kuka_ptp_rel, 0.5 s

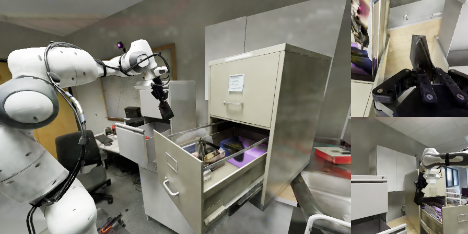R joints -6 -20 6 -101 -2 105 11, 530 -7 536, 41 -6 -91, 18 98 2, 15. Camera -86 -492 638, 81 53 -24, 54 -84 -5

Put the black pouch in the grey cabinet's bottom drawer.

PTP_REL {A1 4.40, A2 12.57, A3 7.51, A4 10.47, A5 -1.62, A6 0.75, A7 9.32}
GRIP(0.2)
